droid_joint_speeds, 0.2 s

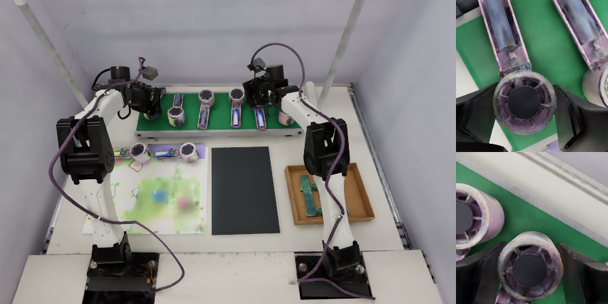R joints 16 141 120 -16 -10 -11, 617 -98 73, 70 39 -60, 52 -85 6, 59. L joints 4 125 101 -26 23 19, 547 297 76, 61 -34 -72, -41 -91 7, 59. Camera -113 9 851, 52 0 -86, 2 -100 2

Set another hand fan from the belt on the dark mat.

[0.00, -0.13, 0.00, -0.13, 0.00, 0.00, 0.79, 0.00, -0.09, 0.14, -0.28, -0.01, 0.00, 0.79]
